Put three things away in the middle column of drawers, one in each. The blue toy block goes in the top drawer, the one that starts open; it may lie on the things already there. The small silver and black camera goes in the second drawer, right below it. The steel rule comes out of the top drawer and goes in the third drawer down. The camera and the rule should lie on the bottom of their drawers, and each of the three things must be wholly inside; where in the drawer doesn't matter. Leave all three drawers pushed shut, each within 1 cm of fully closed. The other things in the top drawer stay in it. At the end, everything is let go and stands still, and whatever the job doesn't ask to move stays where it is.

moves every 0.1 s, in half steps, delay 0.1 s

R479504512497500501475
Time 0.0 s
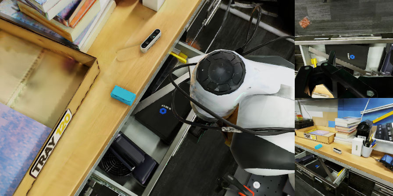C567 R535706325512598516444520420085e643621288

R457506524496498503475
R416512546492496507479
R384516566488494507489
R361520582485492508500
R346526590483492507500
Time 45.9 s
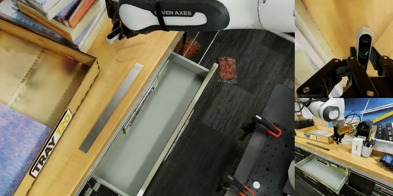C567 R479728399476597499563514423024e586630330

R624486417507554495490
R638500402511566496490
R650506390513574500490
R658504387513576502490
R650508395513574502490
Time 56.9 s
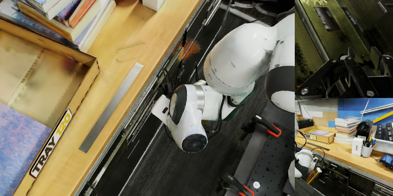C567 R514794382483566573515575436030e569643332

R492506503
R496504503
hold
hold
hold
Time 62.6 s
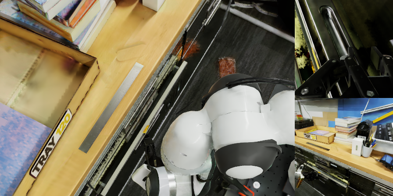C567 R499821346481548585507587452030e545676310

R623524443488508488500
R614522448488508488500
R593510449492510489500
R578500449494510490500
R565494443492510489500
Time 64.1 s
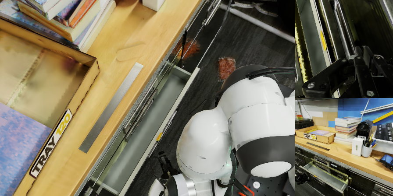C567 R512814331480560577536578449004e551660309

R529430494489462455500
R529418494486454447500
R529408496486450442500
R529406499487452443500
R534410499488456447500
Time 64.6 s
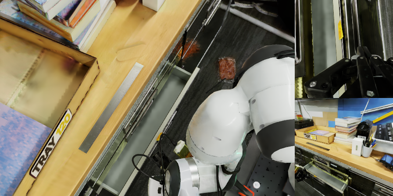C567 R510805330479570568567561457000e559649313

R531426499489464455500
R528442502490472460500
R498466523494482471500
R471486542495488478500
R448504553494494484500
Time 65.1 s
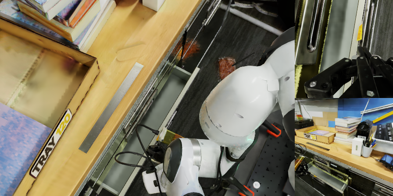C567 R508795333481577562585544472000e567640317

R436518560494500488500
R448526548494502490500
R462532533494502490500
R485528513492502489500
R500520500494502490500
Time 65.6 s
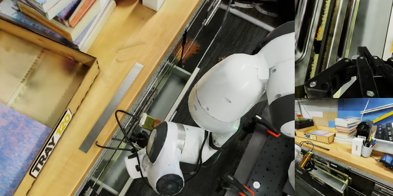C567 R495795344481577562587542474000e565644321

R510512494493502492500
R517508493493502492500
R519504493493502492500
R519504493493502492500
R518502495495502493500
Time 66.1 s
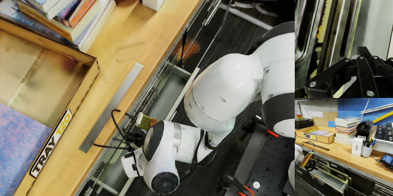C567 R494797344483578561588540474000e563646322

R513500495
R511498496
R509498495
R506496496
R505496498
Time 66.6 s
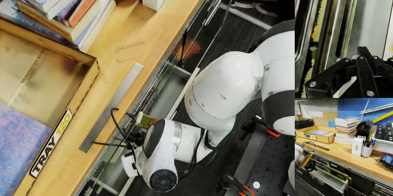C567 R495798343485579559588537472000e563646323

R503494499
R502494501
R501494503
R501494503
R501496503
hold
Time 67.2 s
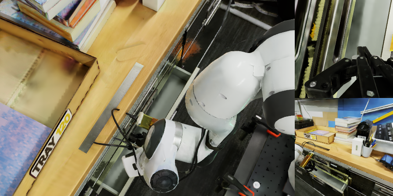C567 R496797343485579559588537472000e564646323

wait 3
R496520503501500503500
R494542504503498504500
R494556504
R491568505502498505500
R496558498498500504500
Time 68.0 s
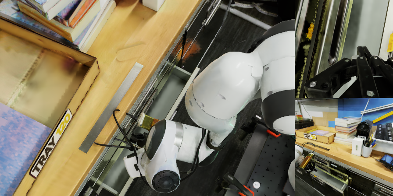C567 R497800343485580559589537472000e563646323

R502544492495502502500
R507532486491504500500
R511522481489506499500
R523522475484508497500
R538524467480510495500
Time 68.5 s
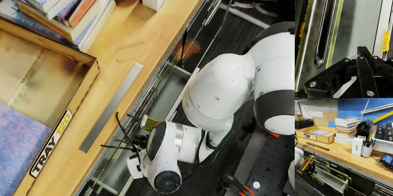C567 R499804342487581557588536470000e561649324

R557524456475510488500
R572524448472508484500
R583524442468508483500
R588522440468510483500
R591520439469510481500
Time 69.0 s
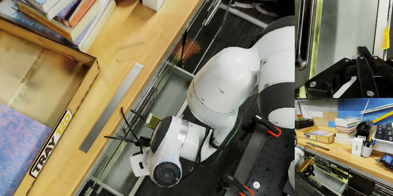C567 R506806338494588547588527461000e563647327

R588518440469510481500
R578516449473508483500
R565514456476506486500
R544510468485502490500
R528508478489500495500
